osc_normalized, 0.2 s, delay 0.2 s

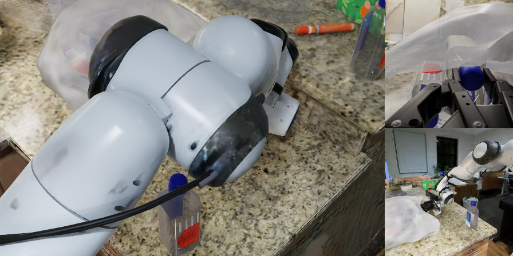R 590 310 98, -16 99 2, 99 16 5, 31. Camera -20 -320 845, 52 42 -75, 63 -77 0

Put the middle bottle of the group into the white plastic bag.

[-0.003, -0.004, 0.010, -0.011, 0.008, 0.000, -0.32]
